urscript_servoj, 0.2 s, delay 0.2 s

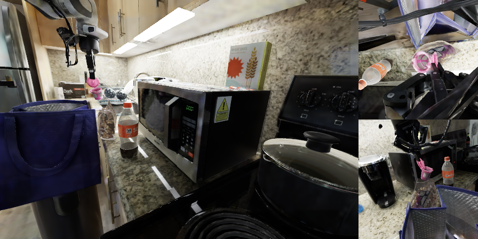R joints 11 24 30 -72 -18 83 63, 546 314 297, -7 -19 -98, 38 90 -21, 4. Camera 311 -464 316, 71 65 -28, 69 -73 5
servoj([0.1942, 0.4187, 0.5201, -1.2531, -0.3173, 1.4472, 1.0926])
rq_move(243)

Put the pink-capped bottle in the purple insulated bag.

servoj([0.1701, 0.2606, 0.5201, -1.4177, -0.1222, 1.5746, 1.4098])
rq_move(254)
